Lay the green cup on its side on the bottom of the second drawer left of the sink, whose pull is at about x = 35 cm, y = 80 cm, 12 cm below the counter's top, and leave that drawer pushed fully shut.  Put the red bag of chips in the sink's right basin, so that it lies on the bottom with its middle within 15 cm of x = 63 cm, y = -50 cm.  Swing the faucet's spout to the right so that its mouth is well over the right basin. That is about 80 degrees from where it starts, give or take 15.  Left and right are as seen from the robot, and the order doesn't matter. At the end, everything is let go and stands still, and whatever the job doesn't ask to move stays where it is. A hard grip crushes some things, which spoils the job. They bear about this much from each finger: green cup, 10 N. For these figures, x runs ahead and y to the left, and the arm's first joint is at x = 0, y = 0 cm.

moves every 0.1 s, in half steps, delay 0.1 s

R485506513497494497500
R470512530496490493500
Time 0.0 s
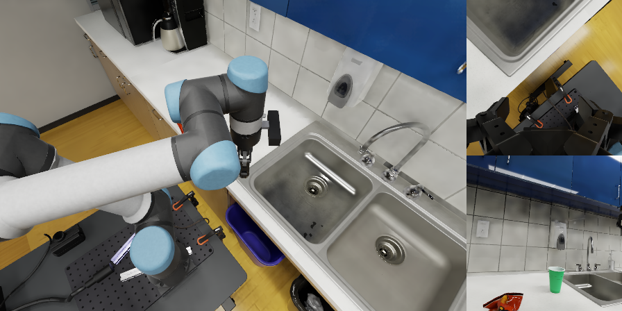C554 R507634341501600499496499400085

R437526559494478487495
R409540584490470480495
R382552608487460474490
R364558624485454471490
R352564632483450469488
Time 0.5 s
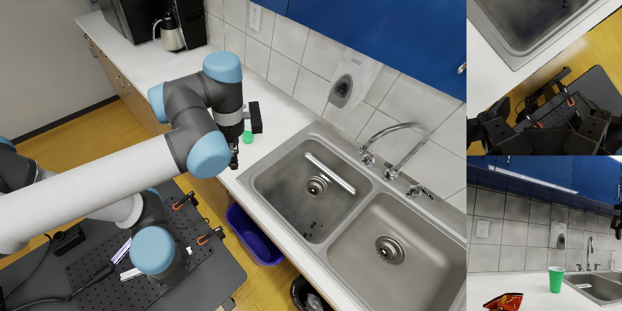C554 R496638353511599495510494401080

R347566637485448468491
R344568640483448467489
R341568643483448467492
R341568643483446467490
R339568644482446465492
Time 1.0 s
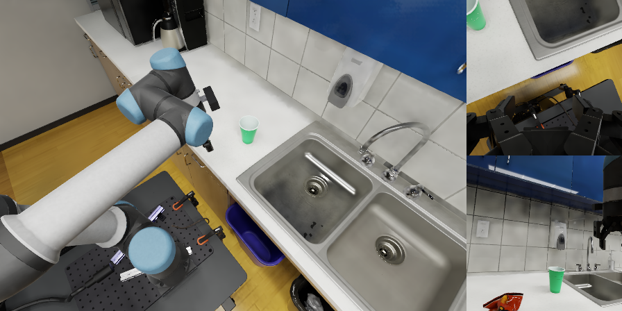C554 R476647372527596492532483407070

R339568644482446465489
R339566644482446465492
R339566644482446465489
R340566646483446467492
R340566646483446467490
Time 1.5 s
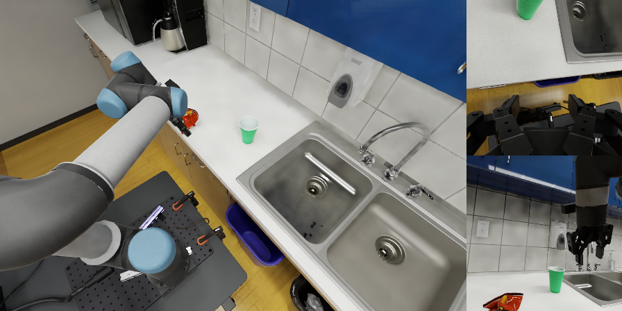C554 R450657396548588494554465423058

R340566646485446465492
R340566646485446465489
R340568646484446464492
R342572647482446465489
R343576646482446465491
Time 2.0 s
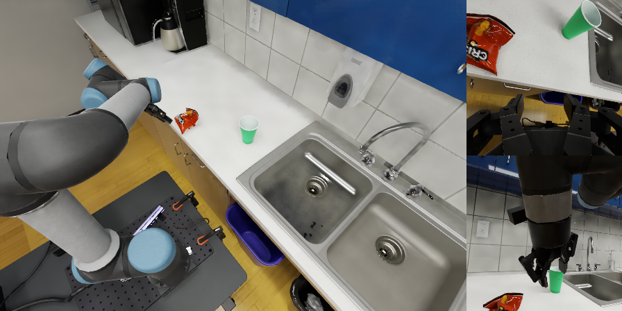C554 R426667418563577503565449443048

R346582646482446465489
R350588645482446465491
R353598642482444465489
R358604641482444465491
R362614640482442462493
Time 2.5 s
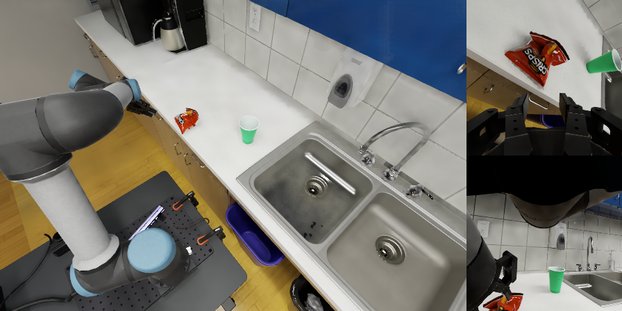C554 R404680440574566516567433468037

R366620639481440461500
R371628635481440461500
R375634633480438459500
R381642628480438459500
R387648625480438459500
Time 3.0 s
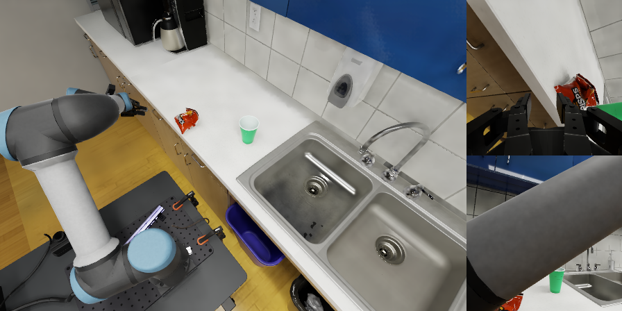C554 R385698461577553534558419495033

R394652619481442461500
R402652612481444461500
R415638597483450467500
R427626584486456469500
R446600562489466475500
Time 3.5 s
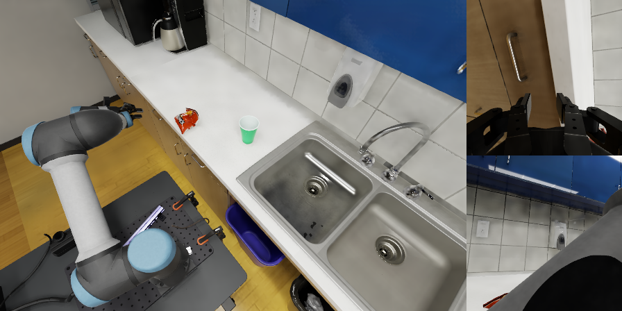C554 R370719479574543552539410518033

R459578547491474481500
R474552528494482487500
R485532516496490493500
R491518508499494496500
R496512501
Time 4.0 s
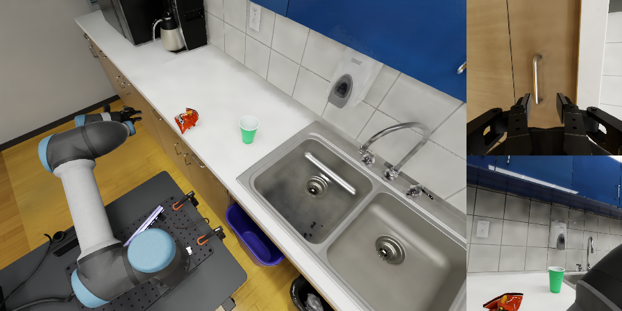C554 R365728485571539559530408525033

R497508500
R499506499
R499504499
hold
hold
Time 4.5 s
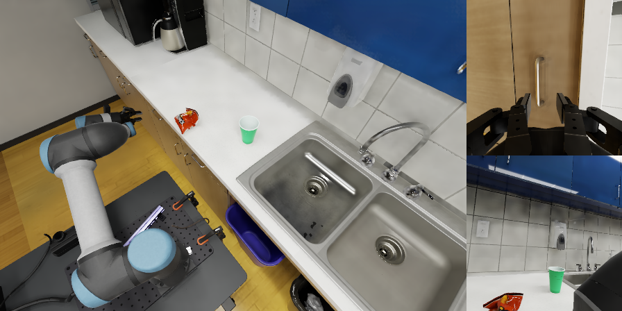C554 R365729485571539559529408525033

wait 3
R514510509
R526520520
R549536537
R568550552
R575554557
R576552558
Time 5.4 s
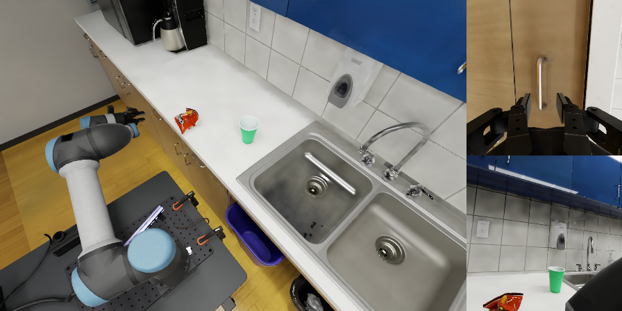C554 R370733489571539559529408525033

R571546555499500501491
R565540552499500501491
R556534544499500501487
R547528538500500500487
R533518524500500500484
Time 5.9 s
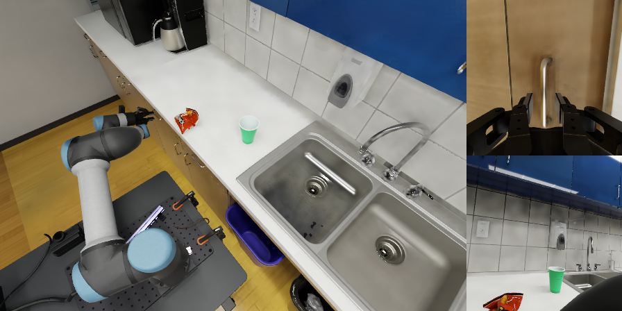C554 R379740496570539559529408526024

R520510514500500500489
R511504506500500500485
R505502503500500500488
R496500496500502500483
R487500488500502500487
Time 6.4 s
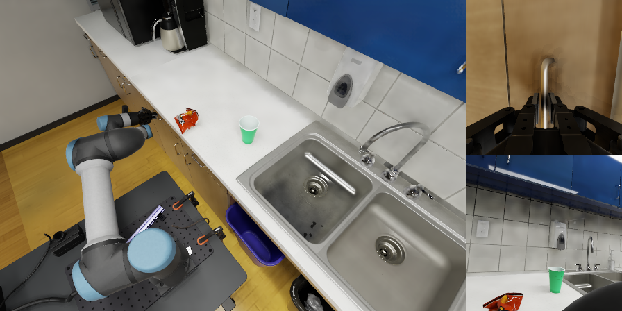C554 R381741498570539559529408526010

R462500467500502500490
R439502447500500500491
R407502420500500500491
R382502399500500500491
R358500377
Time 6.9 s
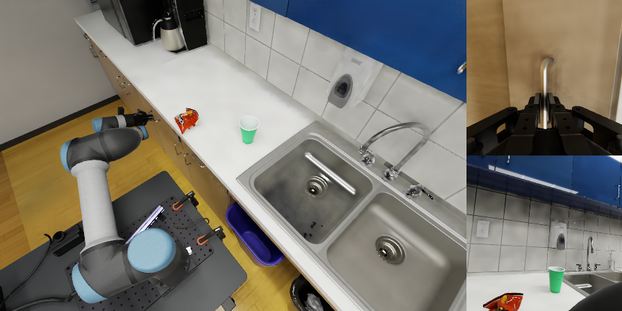C554 R373741491571538559529408525009

R340500364
R328500353
R321500349
R323500350
R328500353
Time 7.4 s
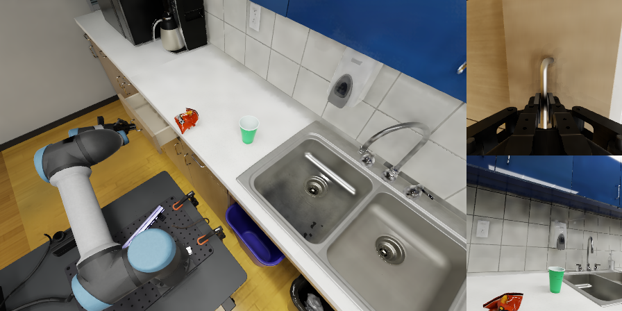C554 R349740471572538559529408525009

R344500368
R361500383
R390500408
R416500430
R445500453
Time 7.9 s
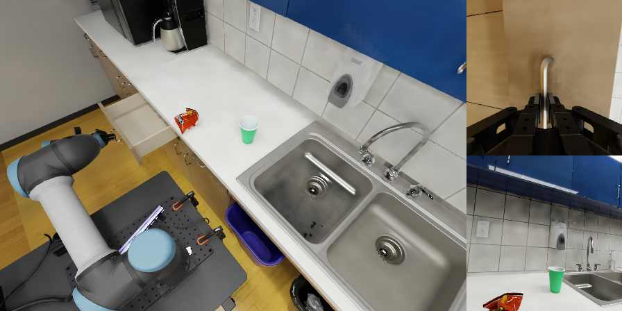C554 R328740453571538559529407525009

R466500471
R481500485
R489500491
R493500495
R495500497
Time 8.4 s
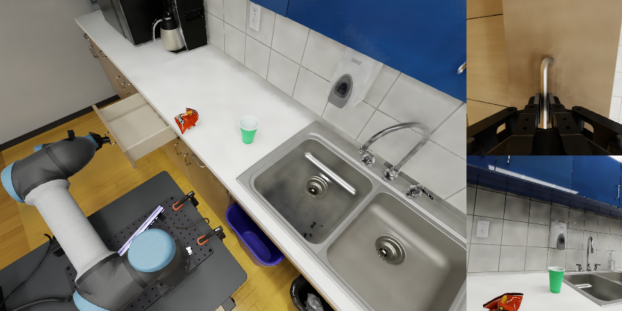C554 R325740450571538559529407525009

R496500498
R496500498
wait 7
R497500497499500501514
hold
R496498496499500501524
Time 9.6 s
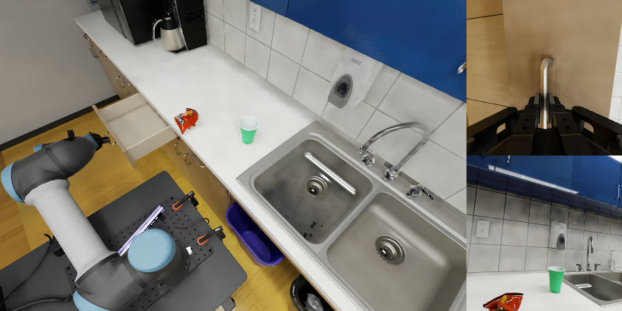C554 R325740450571538559529407525009

R493498495499500501524
R480486483499500501523
R468474473500500503511
R474426462494500511506
R483384457486500520500
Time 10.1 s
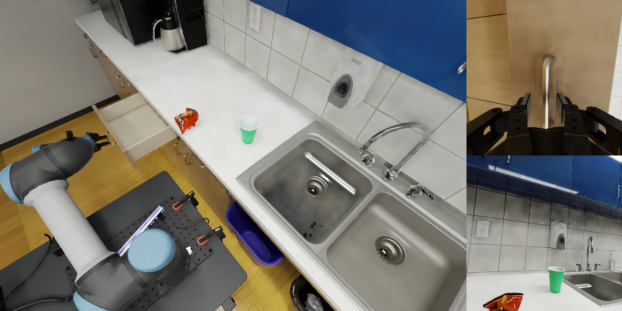C554 R322739448571539559529408526033

R515346457477500528500
R545322460471500534500
R590324462471500537500
R627334464471500537500
R661362464474500534500
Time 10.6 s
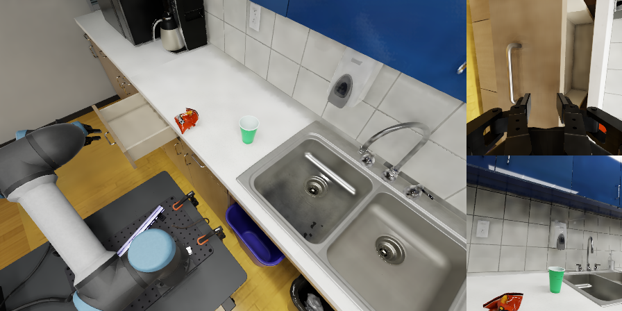C554 R328716442564556553542417537033

R686384462474500531500
R700404460477500528500
R710418459479500527500
R715424458480500526500
R718428458480500526500
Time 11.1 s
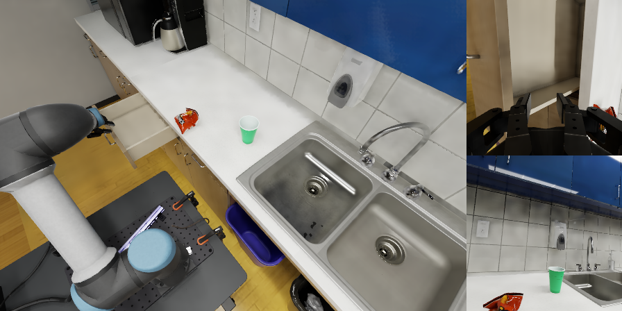C554 R356700436554571544554430546033

R718430458480500526500
R718432458480500526500
R718432458480500526500
R718432458480500526500
R716432457480500526500
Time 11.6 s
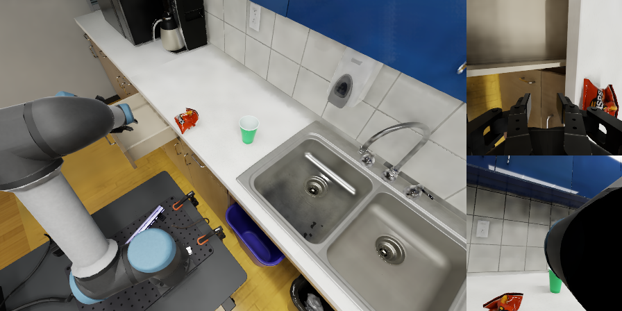C554 R388690431544582536562443553033

R716432457480500526500
R715432458482500524500
R716432457482500524500
R715432455482500524500
R715432455480500526500
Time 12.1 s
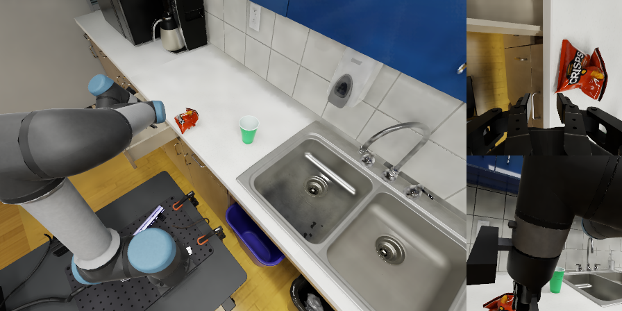C554 R418681426534590528568456558033

R716436457480500526500
R716440460480500526500
R719448463482500524500
R721454468483500523500
R725464473489500518500
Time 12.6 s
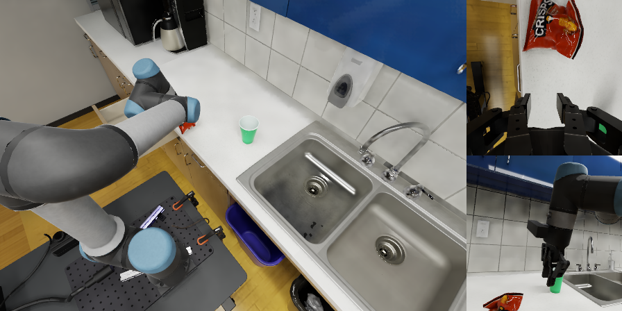C554 R453671420521596516573473563033

R728472479492500512500
R725482484495500507500
R720490488
R697500492
R676504496
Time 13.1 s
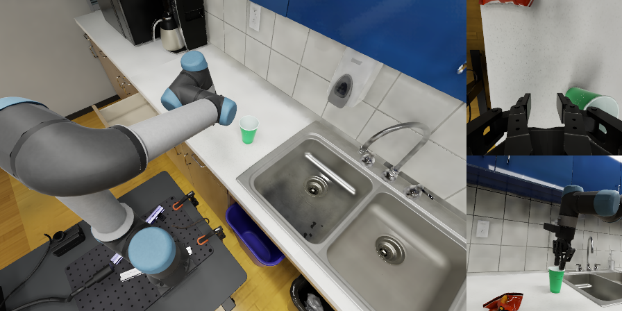C554 R487668418516598513574479564033

R638506498
R606506499
R569504500
R543500500
R524500500
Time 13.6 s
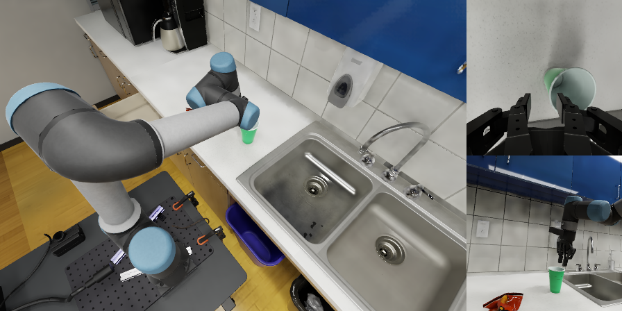C554 R504669417516598512574480564033

R511498501
R507498502
R504498502
R504498502
hold
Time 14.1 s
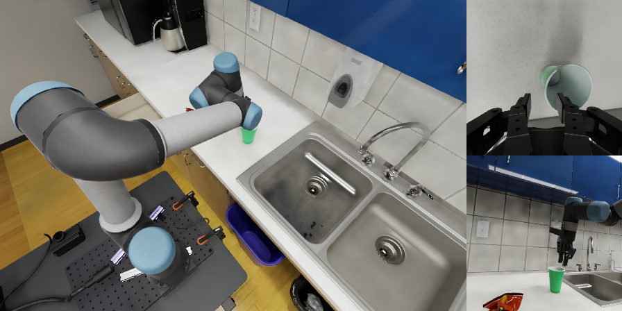C554 R505669417516598513574479564033

hold
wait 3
R506522500
R511544501
R517568504
R518586505
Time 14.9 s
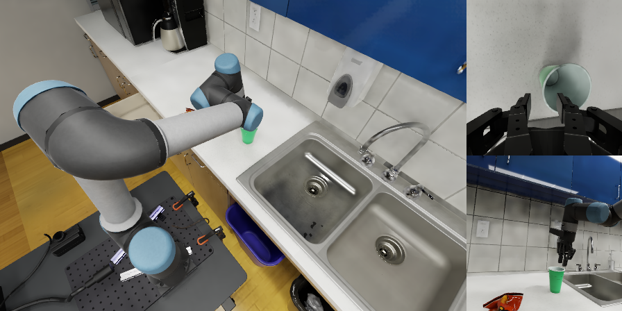C554 R506672418516598513574479563033

R517596507
R515600508
R512590508
R510578505
R507556505500500500474
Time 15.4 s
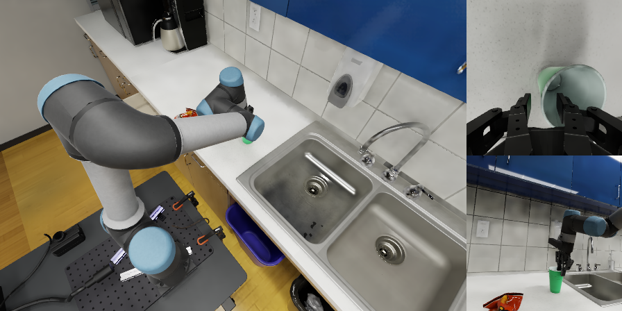C554 R509685419517598513574479563033

R505536503500500500474
R503522500500500500474
R501514499
R505502503499500501482
R512494508
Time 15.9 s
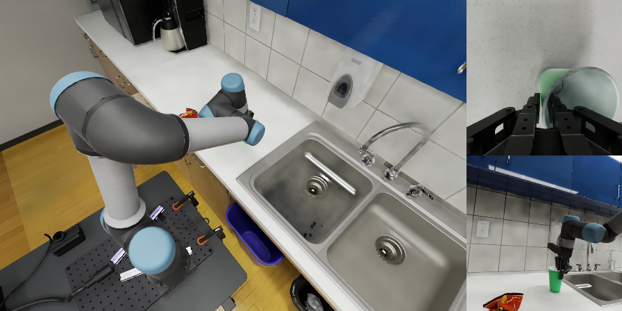C554 R510689420517598514574478563010

R513468512
R515444514
R508416512504500496500
R501396510508500491500
R491386508514500485500
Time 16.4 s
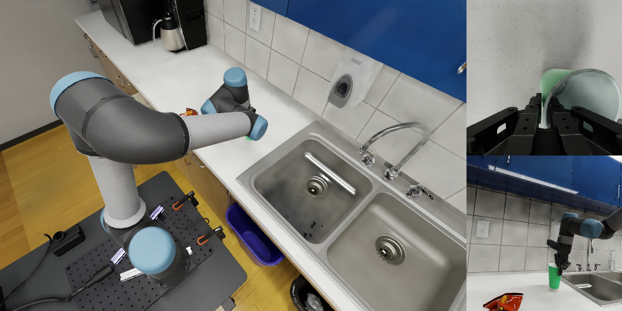C554 R512683422517598514574478563008

R484382506517500480500
R483400505515500481500
R483416502515500484500
R486444499509500489500
R489466499505500493500
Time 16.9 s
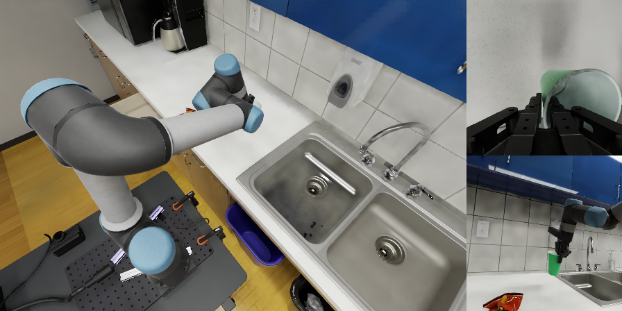C554 R511667423526594521572467561008

R492482500
R493492498
R493496498
R496498498
R496498498
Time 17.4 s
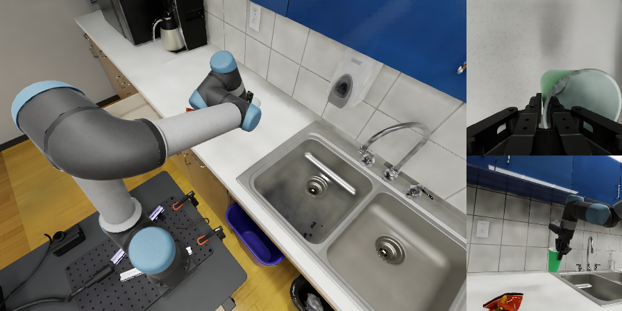C554 R510665423527594522571465561008

hold
hold
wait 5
R484502512
R466502522
R431502546
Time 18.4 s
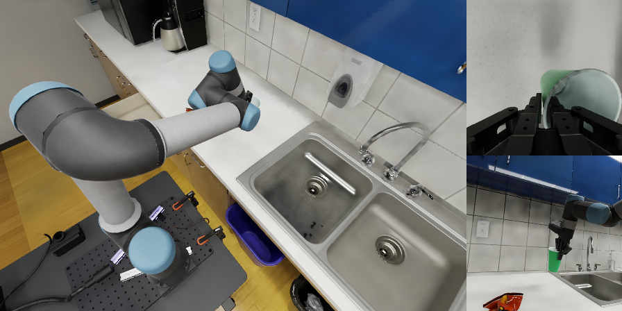C554 R509665423527594522571465561008

R399500567
R365500589
R338498604
R322498616
R311498621
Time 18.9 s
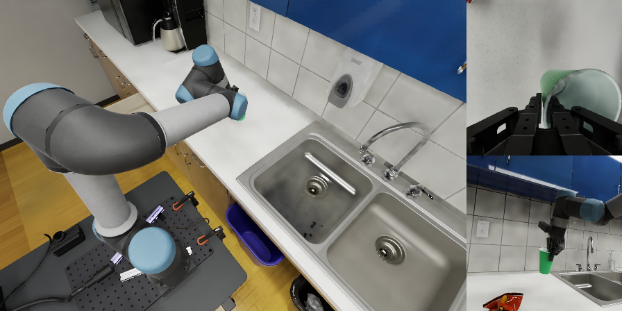C554 R493665433527594522571465561008

R306498625
R302498626
R302500626
R300500628
R300500628
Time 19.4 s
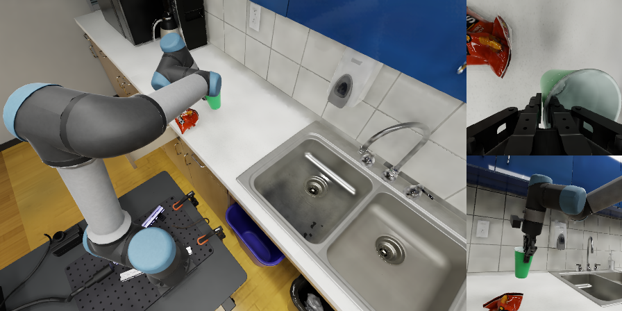C554 R461665453527594522571465561008

R300500628
R299500626
R299500623
R295502619
R293504613
